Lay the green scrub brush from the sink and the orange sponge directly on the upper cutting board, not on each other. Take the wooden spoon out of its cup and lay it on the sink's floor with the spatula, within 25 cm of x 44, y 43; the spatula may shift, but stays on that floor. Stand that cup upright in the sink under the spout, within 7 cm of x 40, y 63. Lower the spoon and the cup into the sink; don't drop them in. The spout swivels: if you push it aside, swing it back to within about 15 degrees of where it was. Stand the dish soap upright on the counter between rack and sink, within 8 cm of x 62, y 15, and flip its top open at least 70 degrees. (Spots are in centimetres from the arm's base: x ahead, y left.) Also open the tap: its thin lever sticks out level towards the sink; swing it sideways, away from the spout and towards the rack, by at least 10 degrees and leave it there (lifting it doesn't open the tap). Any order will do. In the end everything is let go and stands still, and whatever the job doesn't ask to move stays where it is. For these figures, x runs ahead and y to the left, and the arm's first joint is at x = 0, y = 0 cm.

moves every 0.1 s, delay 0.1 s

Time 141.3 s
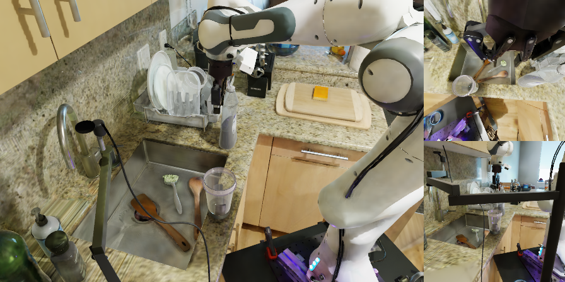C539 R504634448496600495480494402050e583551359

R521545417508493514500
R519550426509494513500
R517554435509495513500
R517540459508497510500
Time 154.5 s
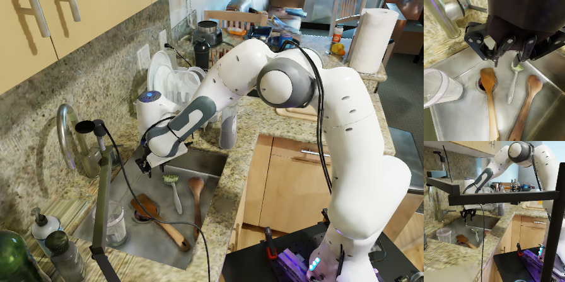C539 R448703448493600506417498444045e544578401

R538560529493529495500
R529572523493525496500
R514557513495516498500
R501539506496510499500
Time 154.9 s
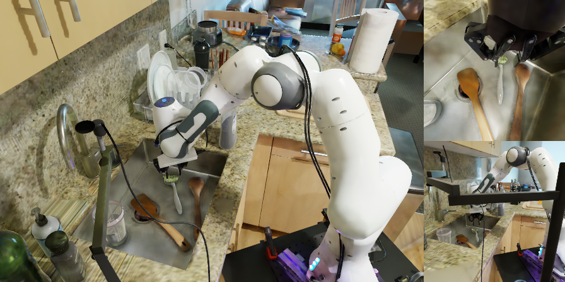C539 R462718457500600503405501468045e543582405

R494520502497506500500
R491508502498504501500
R492504501498503501500
R493505500498503500500
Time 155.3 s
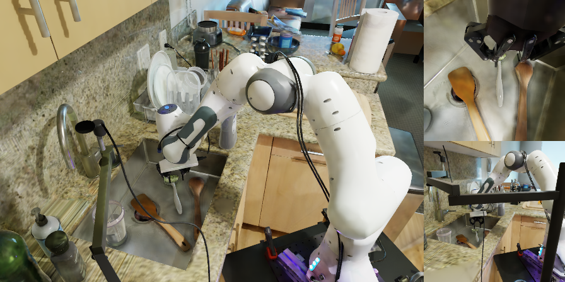C539 R463724458500600502404501473045e542586408

R495506499
R498507499
R500506499
R502503500
